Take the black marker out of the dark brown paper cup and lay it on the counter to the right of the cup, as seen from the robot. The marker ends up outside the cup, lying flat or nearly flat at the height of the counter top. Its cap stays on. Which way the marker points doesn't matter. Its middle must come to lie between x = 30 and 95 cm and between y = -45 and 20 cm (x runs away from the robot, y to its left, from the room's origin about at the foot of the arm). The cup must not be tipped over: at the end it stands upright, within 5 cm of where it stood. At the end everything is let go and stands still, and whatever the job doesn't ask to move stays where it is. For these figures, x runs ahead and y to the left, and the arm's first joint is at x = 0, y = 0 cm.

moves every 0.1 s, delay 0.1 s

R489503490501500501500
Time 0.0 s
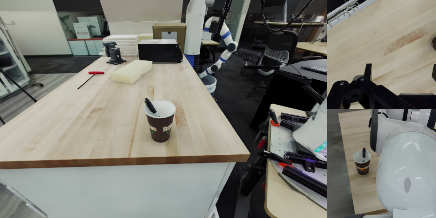C534 R538514368485599500455493411088e661440327

R478506481502499502500
R472508476502499503500
R466510471502500503500
R464512470502501504500
R462512469502501504500
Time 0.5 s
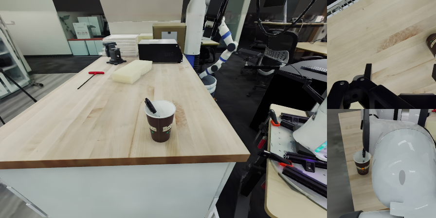C534 R532517361483598502457495410088e659439327

R469509476502501503500
R469509477502501503500
R466509477502501503500
R463511474503501503500
R469509479503501502500
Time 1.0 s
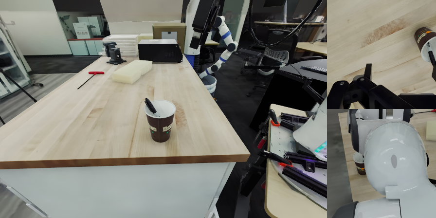C534 R521521350479598504458494409088e652438328

R467511479503501503500
R465512478504501503500
R462514476504501504500
R469511479503501503500
R468514479503501503500
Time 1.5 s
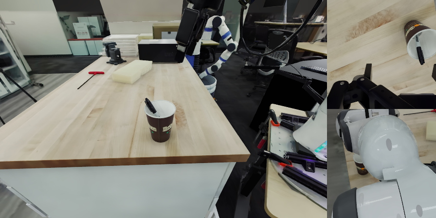C534 R511527341475597507459496409088e644438330

R466515480503501504500
R465516479504500504500
R468515480503500504500
R471514485503500504500
R475512490503501504500
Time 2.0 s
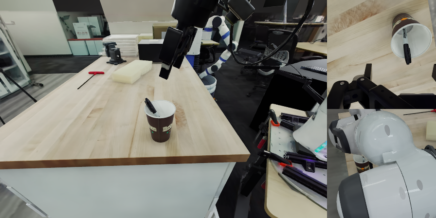C534 R502533333471595510461498408088e635438332

R478510493503501504500
R481509495502501503500
R484506496502501503500
R485505497502501503500
R486504497502501503500
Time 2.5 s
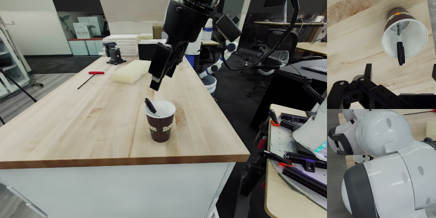C534 R497538330469594513461499408088e629439334

R487504497502501503500
R487504497501501503500
R489502498
R490500499
R492498500
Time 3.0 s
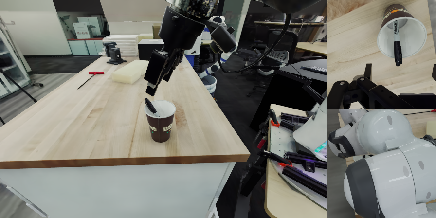C534 R494541328467593514461500408088e627440335

R493497500
R493497500
R494497501
R495498501
R496499501
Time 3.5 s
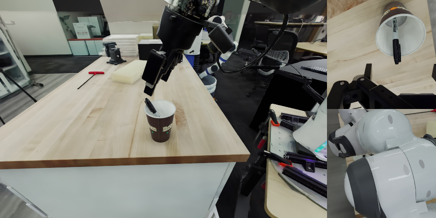C534 R493540328466593514461500408088e626440336

R498500501
hold
hold
hold
hold
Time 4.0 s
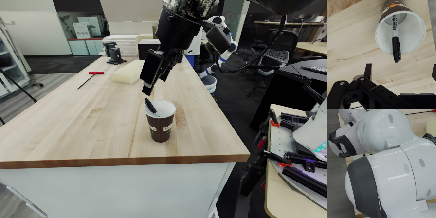C534 R492540328466593514460499408088e625440336

hold
R497508501501499500460
R493516502501499500460
R491521503500499500460
R491522502499499500460
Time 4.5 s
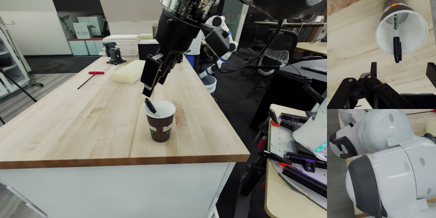C534 R492542329465593515461501408070e624441337

R491519502499499500469
R492515502499500500479
R493511502500500500488
R495508502
R495507502
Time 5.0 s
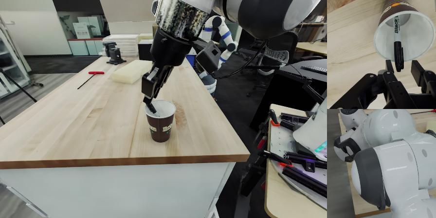C534 R489549329465593514462500408034e619442339

R496508502
R496509503
R496507503
R497505503
R498502502
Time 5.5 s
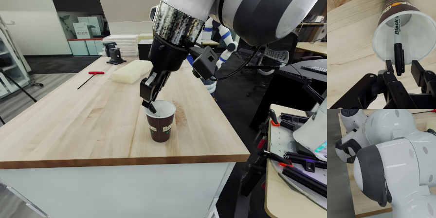C534 R488551330465593514462500408034e617443341

R499501502
hold
hold
hold
hold
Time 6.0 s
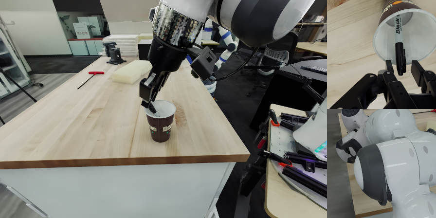C534 R488551330465593514462500408034e616443341

R500500498500500500466
R500500498500500499466
R500500499500500499469
R500500500500500499479
R500500501500500499486
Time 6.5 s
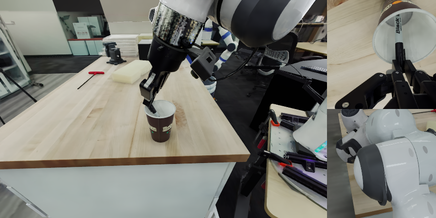C534 R487551330465593514462500408014e616443341

R501500500500500499486
R501500500500500499486
hold
hold
hold
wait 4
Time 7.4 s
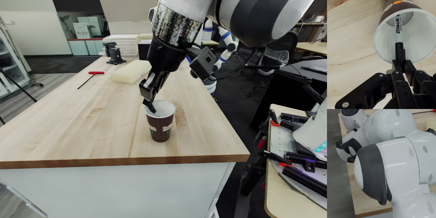C534 R487551330466593515461500408014e616443341

hold
R497485501
R494470503
R489450505
R487434506
R488430506498499494490
R490431506496499488490
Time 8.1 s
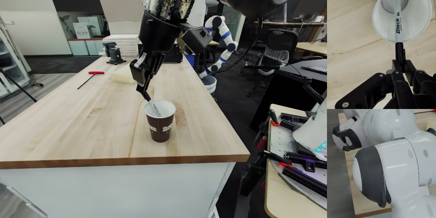C534 R484539331467593514461499408014e617443340

R493452505496498490490
R492474503497498494490
R493495502498498497490
R495505502
R496505501
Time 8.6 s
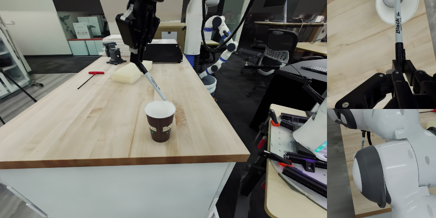C534 R482523332476596511461500408014e617443340

R497502501
R498499501
R499498502
R500498503
R501499502
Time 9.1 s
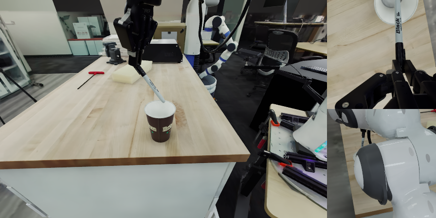C534 R481524332476597509462500408014e615444341

hold
hold
hold
R508501513498500495490
R515502527496500489490
R519506538494501486490
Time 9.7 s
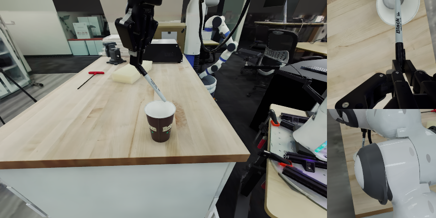C534 R484525335481598508462500407014e615444342

R518509543493501485490
R517514541493500485490
R515520538492500485490
R514524535492500485490
R513526535492500485490
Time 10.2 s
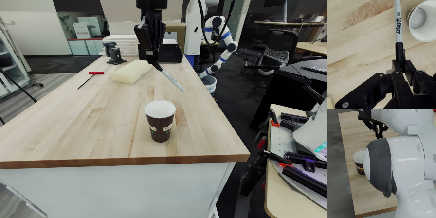C534 R492529349499600501462501408014e612445347

R508520525494500489490
R507522525495500490490
R508524525495500489490
R511528528494501487490
R507523524495501490490
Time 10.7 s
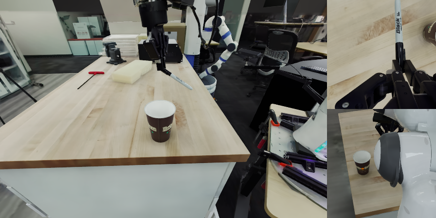C534 R498537360516599494462500407014e606450353

R506526525495501490490
R507529525495501489490
R509533527495501487490
R505527522497501490490
R504530524497500489490
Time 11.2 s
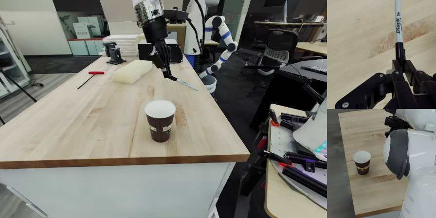C534 R504547369530594486462498408014e599457360

R505533525497500487490
R507537528496500485490
R503531525498500489490
R502536524499500489490
R502536523500499489490
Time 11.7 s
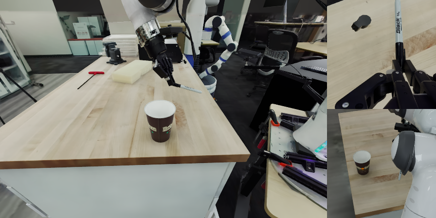C534 R508558376544587477461496408014e590467367

R503535522500499489490
R499527518501499492490
R497526515503499495490
R497522513505498497490
R498520512506498498490
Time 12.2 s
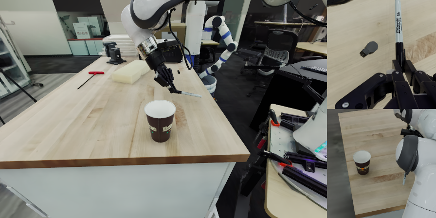C534 R510569381552581472460494409014e584478372

R499518511506498499490
R498517511506498499490
R497514511506498500490
R496515510506499500490
R495516510506499501490
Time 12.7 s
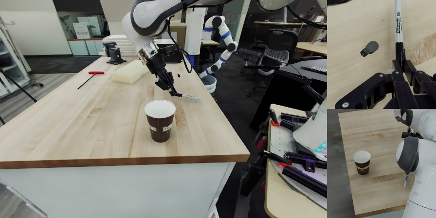C534 R511573382554580472460495408014e583480372

R495517509506499501490
R495518509506499501490
R496515509506498501490
R496513508506498501490
R496510508506498501490
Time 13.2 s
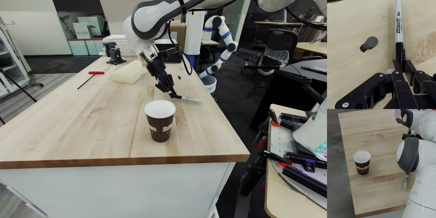C534 R511575382553580472460495408014e583481373

R496509508507499500490
R496508508507499500490
R496508508507499500490
R496507506506499500490
R497505503504500500490
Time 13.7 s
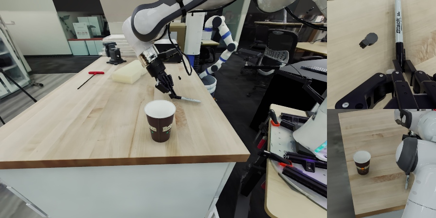C534 R511577384553581475461497408014e582482372

R498503501
R499501501
hold
hold
R500499500500501500531
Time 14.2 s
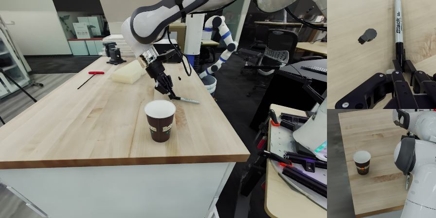C534 R510578385554582478462500408014e582482371

R500500499499500500531
R500500499499500500531
R501500499499500500521
R501500499499500500512
hold
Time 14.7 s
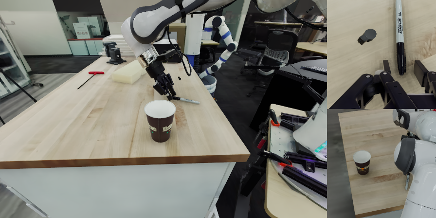C534 R510578385554582478461500408043e582482371

hold
hold
hold
hold
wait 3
R500486499500500502540
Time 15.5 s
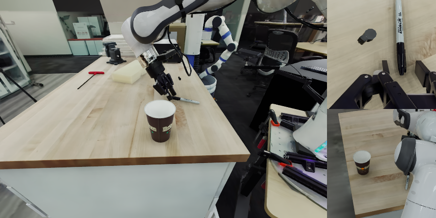C534 R510578385553582477461500408045e582481371

R499474500501500503540
R497456501504500508540
R497441502506500513531
R498435501507500515522
R503435500507500515512
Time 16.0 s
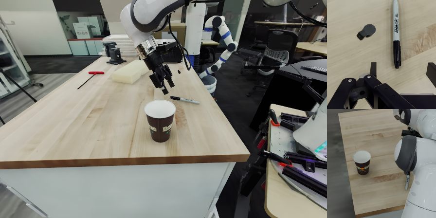C534 R506568386547586480461499408080e585476370

R508455498505500511500
R511477497503500506500
R511494496
R508504496
R506505497
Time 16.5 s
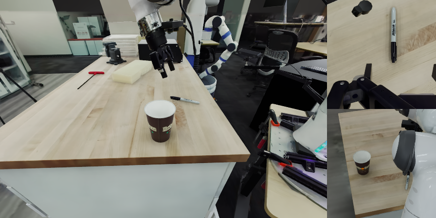C534 R506553386538592486462501408088e593464366

R504502498
R504499499
R503496500
R502495500
R501497500
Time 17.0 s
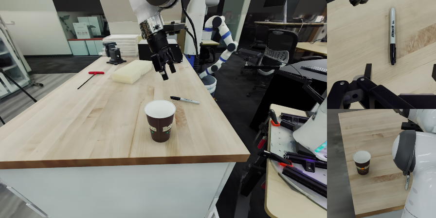C534 R507555385537592484461500408088e594463366

hold
hold
R499502501
R499502500
R498501500
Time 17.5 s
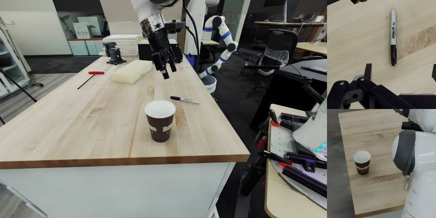C534 R508554386536592485461500408088e595462366

R498501499
R498501499
R498501500
hold
hold
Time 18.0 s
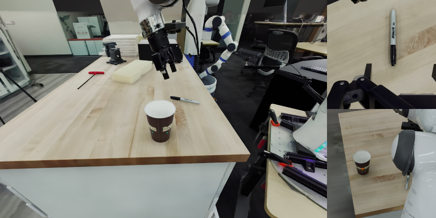C534 R508554385537592485462500408088e595462366

hold
hold
hold
hold
hold
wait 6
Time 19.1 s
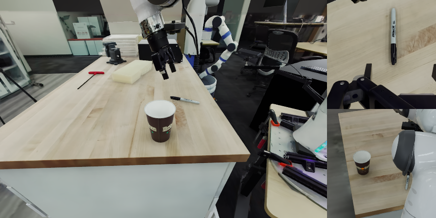C534 R508554386536592485461500408088e595462366

hold
hold
hold
hold
hold
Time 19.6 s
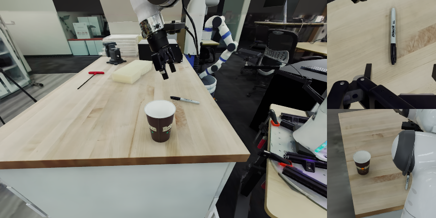C534 R507554386536592485461500408088e595462366

done
